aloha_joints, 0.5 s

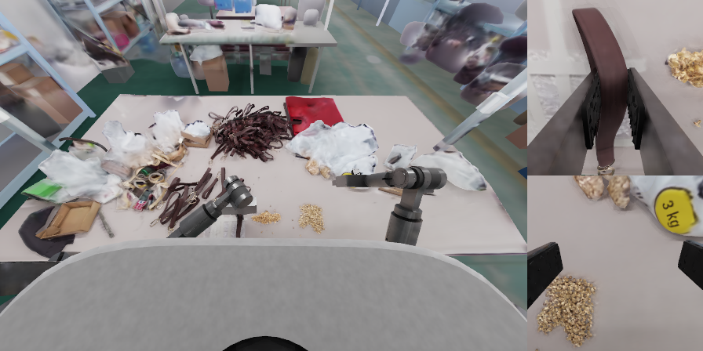R joints 117 -79 -85 -112 13 110 0, 481 -376 202, 50 1 -86, 1 -100 -1, 94. L joints -99 -106 144 -91 2 109 -58, 376 108 43, 0 0 -100, 5 -100 0, 17. Torso joints 414. Base. Head 0 55. Camera 64 3 846, 58 -1 -82, 1 -100 1
[-1.735, -1.847, 2.508, -1.582, 0.033, 1.903, -1.009, 0.18, 2.050, -1.377, -1.485, -1.954, 0.219, 1.916, -0.004, 1.00, 0.414, 0.000, 0.000, 0.000, 0.000, 0.958]

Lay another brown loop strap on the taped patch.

[-1.743, -1.843, 2.511, -1.584, 0.018, 1.913, -1.011, 0.29, 2.050, -1.377, -1.485, -1.954, 0.219, 1.916, -0.004, 1.00, 0.414, 0.000, 0.000, 0.001, 0.000, 0.956]
